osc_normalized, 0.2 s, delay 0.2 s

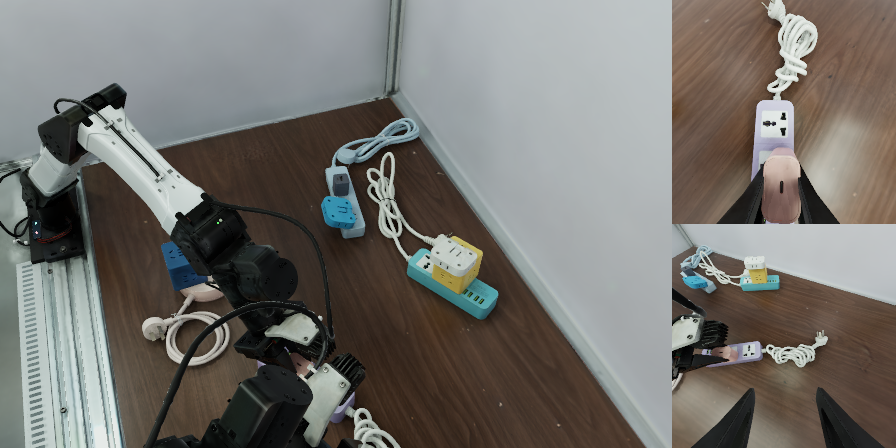R 305 -256 188, 68 32 -66, 42 -91 0, 61. L 312 -91 60, 32 -50 -81, -84 -55 1, 27. Camera 185 -572 896, 24 64 -73, 94 -35 0

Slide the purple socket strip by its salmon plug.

[0.000, 0.000, 0.000, 0.000, 0.000, 0.000, -0.28, 0.001, 0.005, -0.001, 0.002, -0.004, -0.004, 1.00]
